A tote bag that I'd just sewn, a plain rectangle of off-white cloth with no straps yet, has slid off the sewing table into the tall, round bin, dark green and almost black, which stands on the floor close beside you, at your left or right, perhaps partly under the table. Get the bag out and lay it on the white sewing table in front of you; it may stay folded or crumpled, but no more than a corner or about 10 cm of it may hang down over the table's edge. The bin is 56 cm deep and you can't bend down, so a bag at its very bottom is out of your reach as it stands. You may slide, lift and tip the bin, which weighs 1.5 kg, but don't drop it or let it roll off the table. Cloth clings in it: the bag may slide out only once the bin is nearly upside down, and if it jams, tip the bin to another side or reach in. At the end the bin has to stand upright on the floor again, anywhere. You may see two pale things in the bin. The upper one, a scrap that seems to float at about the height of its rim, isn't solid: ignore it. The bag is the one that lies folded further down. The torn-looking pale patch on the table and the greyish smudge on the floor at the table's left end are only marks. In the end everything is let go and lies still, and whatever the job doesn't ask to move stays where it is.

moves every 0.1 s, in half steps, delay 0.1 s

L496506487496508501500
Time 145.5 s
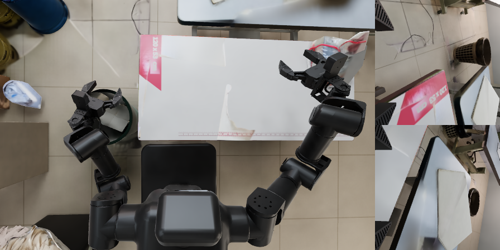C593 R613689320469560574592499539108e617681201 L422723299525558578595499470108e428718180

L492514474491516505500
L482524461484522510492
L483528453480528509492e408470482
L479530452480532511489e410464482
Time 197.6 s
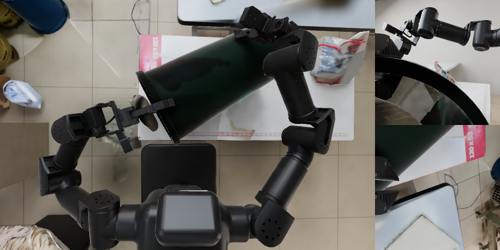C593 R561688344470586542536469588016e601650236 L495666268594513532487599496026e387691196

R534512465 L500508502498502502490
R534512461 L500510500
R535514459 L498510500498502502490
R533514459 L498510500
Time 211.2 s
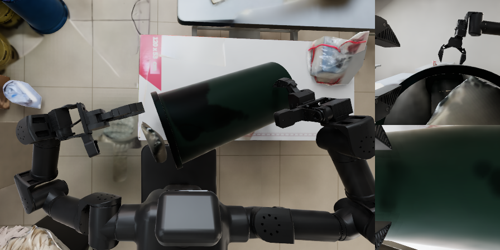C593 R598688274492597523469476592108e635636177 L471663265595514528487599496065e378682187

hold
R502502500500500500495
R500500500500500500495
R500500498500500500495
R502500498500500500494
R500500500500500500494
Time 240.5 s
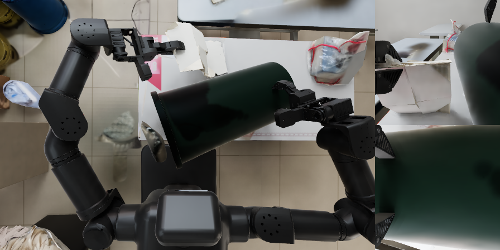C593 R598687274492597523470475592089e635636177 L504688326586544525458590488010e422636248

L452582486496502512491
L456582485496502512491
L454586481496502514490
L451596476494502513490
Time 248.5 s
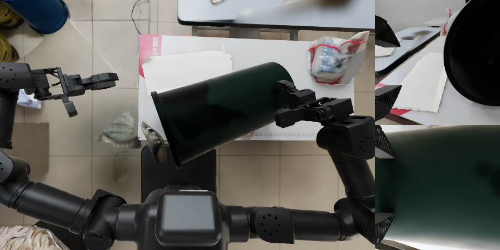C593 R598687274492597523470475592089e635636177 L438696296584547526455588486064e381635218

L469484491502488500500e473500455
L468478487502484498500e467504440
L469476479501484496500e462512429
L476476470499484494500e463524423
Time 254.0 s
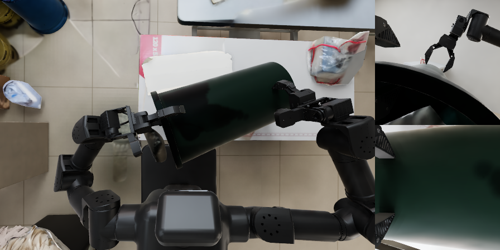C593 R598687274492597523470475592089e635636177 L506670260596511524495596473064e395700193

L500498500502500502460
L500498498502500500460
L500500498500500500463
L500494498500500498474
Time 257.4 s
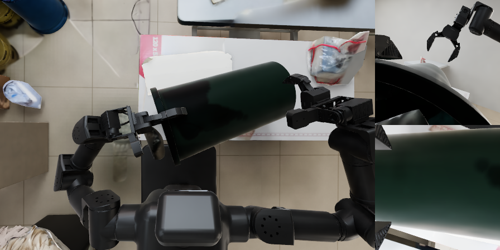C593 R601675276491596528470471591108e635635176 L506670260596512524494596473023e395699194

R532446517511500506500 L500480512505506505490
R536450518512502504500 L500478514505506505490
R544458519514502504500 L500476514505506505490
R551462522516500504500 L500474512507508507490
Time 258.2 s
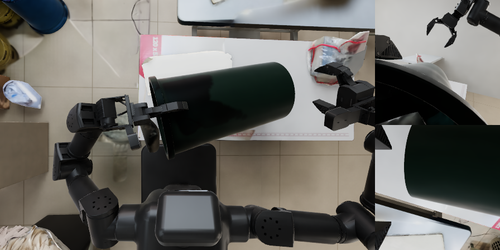C593 R618658284485588545472452583108e635634174 L506663265597520517483596480023e396694208

R555468525513502506500 L501470516507506507490
R555464527516500504500 L503466519507506507490
R551468524516500504500 L501468516507506507490
R547472522513500506500 L503458521511510510490
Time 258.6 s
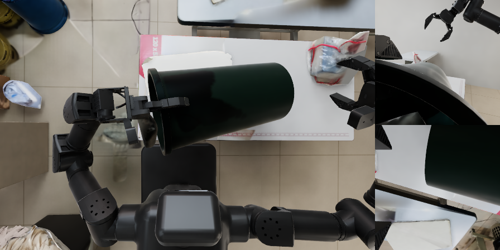C593 R629652288482582554474443578108e635635176 L507658267596525512477596485023e399689218

R545474521511500506500 L505450523512512514490
R526482514508502503500 L502438529512510516490
R507494505 L497432530509506518490
L492424527507504517490
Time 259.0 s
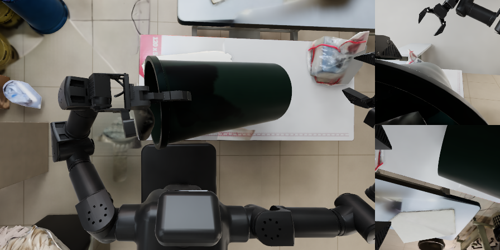C593 R636647292480578560476437574108e635635179 L508649271593535506465594493023e404680230

L490420525505500517490
L494446515503498509490
L493444509503496507490
L491438507499496508490
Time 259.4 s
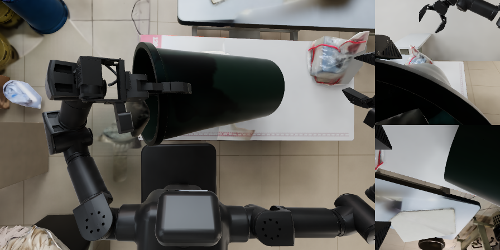C593 R636647292480578560476437574108e635635179 L506638274589545506455589495024e408668238

L491442507
L488448510502496500490
L484456512500494500490e488460502
L482454511502494500490e482456499
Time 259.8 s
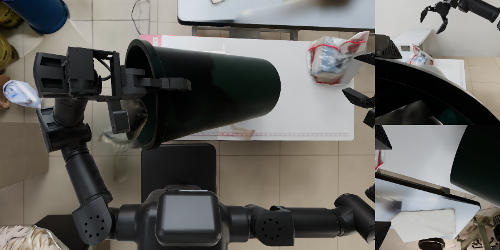C593 R636647292480578560476437574108e635635179 L505629275587549507451587494024e410661242

L484460512
L486470512500496500490
L486476510500494500490
L489478508e483478493
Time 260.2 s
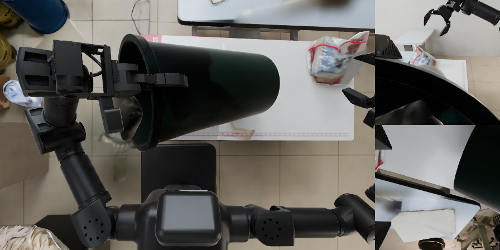C593 R636647292480578560476437574108e635635179 L503623276586550509450587493024e408654242

L487478508e481478493
L486478510
L488478510
L489478508501496496490
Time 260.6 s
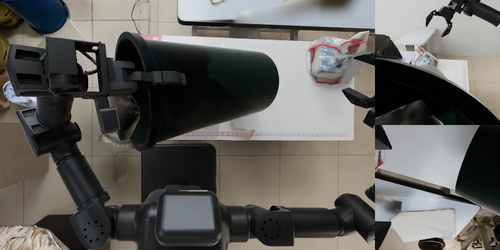C593 R636647292480578560476437574108e635635179 L501621277586550510450587493024e406651241

L491484507
L491486507e487488494
L493486505e487488494
L495488505
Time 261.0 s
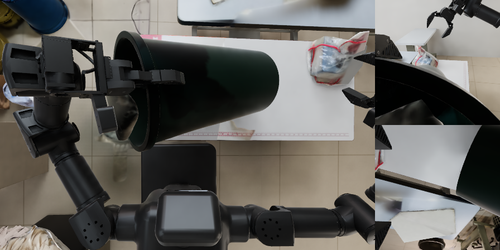C593 R636647292480578560476437574108e635635179 L501620277586550510451587492024e405650241

L495492505
L495490505
L495490505
L497492504
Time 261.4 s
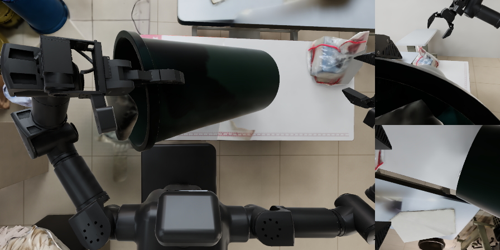C593 R636647292480578560476437574108e635635179 L500619277586549511451587492024e405650241

L498496502
hold
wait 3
L478490511502494500490
L454480523502488500490
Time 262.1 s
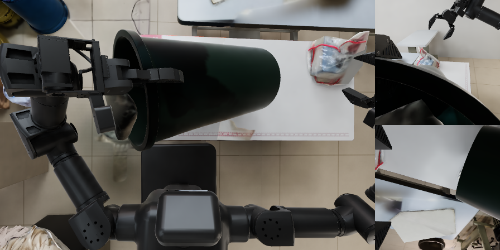C593 R636647292480578560476437574108e635635179 L500618278587549512452587492024e404649240

L438478535500484500490
L435484539500482500490
L440490537500484500490
L437494539500482502490e469484477
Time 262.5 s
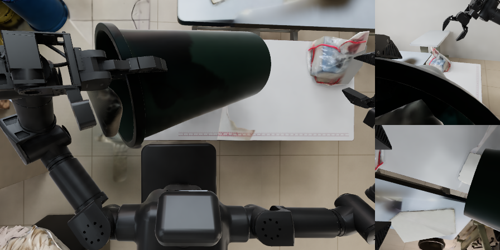C593 R636647292480578560476437574108e635635179 L488615285585548521453588488024e399647237

L437496541498482500490e469484477
L439500543500482500490
L443504544500482500490
L441506543500482500490
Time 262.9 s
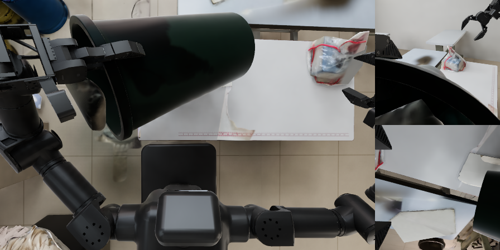C593 R636647292480578560476437574108e635635179 L476614293582548532455588482024e394646233

L439506543500482500490
L439508543498482498490
L439512541498482498490
L441512541500482500490e481494481
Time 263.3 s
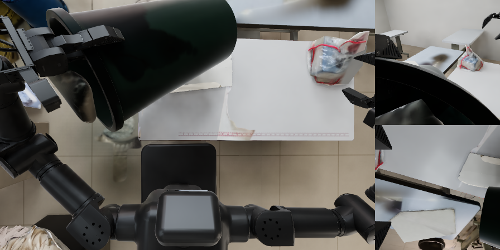C593 R636647292480578560476437574108e635635179 L463615302577548543458588477024e391645230

L439514541500482500490e481494481
L439516541500482500490
L441516539500482500490
L441520539498482500490
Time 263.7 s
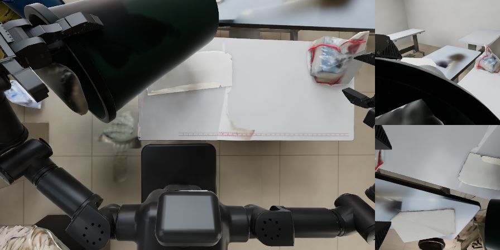C593 R636647292480578560476437574108e635635179 L451617310571547553462588472024e387645227

L440524535498482500490
L440524535498482500490
L438526533498482500490
L438526533500482500490
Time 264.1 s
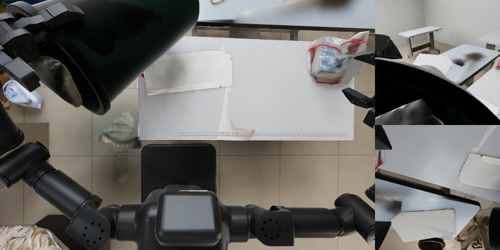C593 R636647292480578560476437574108e635635179 L438621318563547562466588467025e385646224

L440528531500482500490
L441530527498482500490
L442532523498484500490
L439534525498484502490
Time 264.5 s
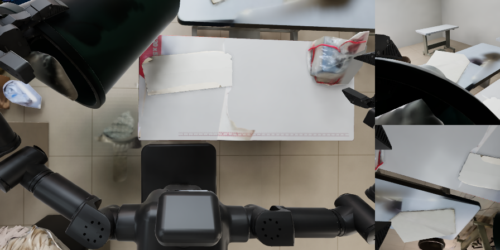C593 R636647292480578560476437574108e635635179 L426626324554547569471588463025e382647220

L440538521498482502490
L440540519498482502490
L445544516496484501490
L447548514496486501490
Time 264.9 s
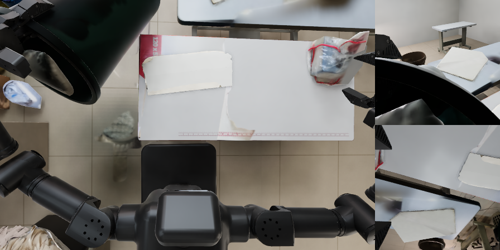C593 R636647292480578560476437574108e635635179 L413633329544548575475588458025e380648217

L448552512493486503490
L446554512493486503490e495514491
L448558508491488505490
L453556505491490503490
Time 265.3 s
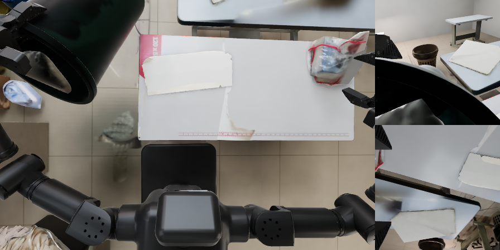C593 R636647292480578560476437574108e635635179 L401643332535552578478585453025e378650214

L457554503491492503490
L461562502487494504490
L464572496483496507490
L469574493483498507490
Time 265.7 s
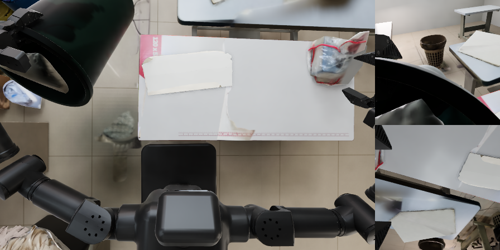C593 R636647292480578560476437574108e635635179 L392654333530558576479582446025e378652214

L477572490483500507490
L484574485481504507490
L489580482481506507490
L493576479481510507490
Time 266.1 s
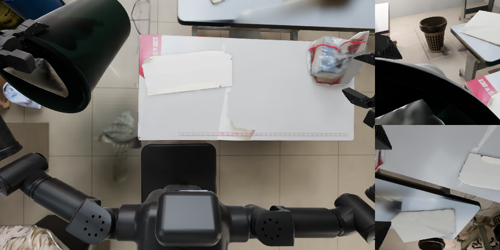C593 R636647292480578560476437574108e635635179 L388669331527568568475574437023e379653216

L498574473480512509490
L504574474480514509480
L505572468480514509480
L507570467482516509480
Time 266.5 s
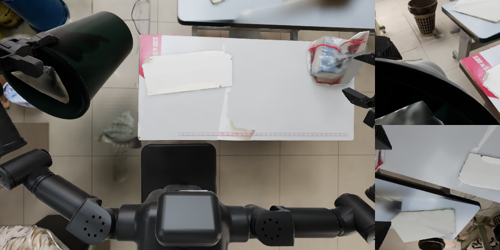C593 R636647292480578560476437574108e635635179 L387683327529577557465564432021e382654219

L511570465482518509490
L512572461482518511490
L510568459482520511490
L511570457482520511490
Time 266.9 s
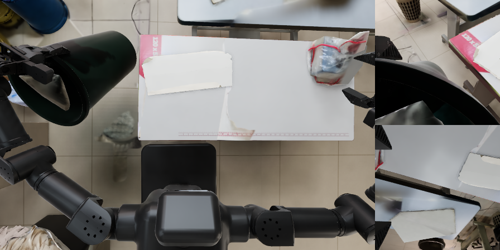C593 R636647292480578560476437574108e635635179 L390696321531583546453555431021e384655222

L511572455484520514490
L510568451486520512490
L508572447484520514490
L507572444484520514490
